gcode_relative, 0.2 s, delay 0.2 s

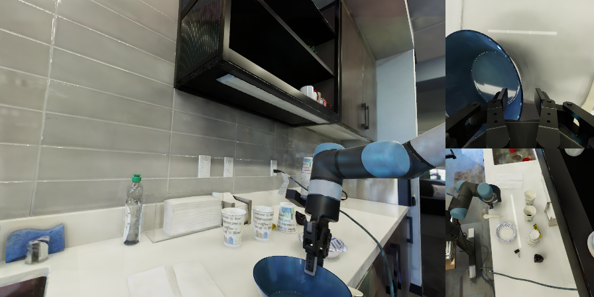R 331 161 64, -7 38 -92, 16 -91 -38, 38. Camera 104 584 288, 82 -56 8, -57 -82 5

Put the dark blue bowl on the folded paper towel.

G91 G1 X0.0 Y0.0 Z0.0 A0.0 B0.0 C0.0 S0.0
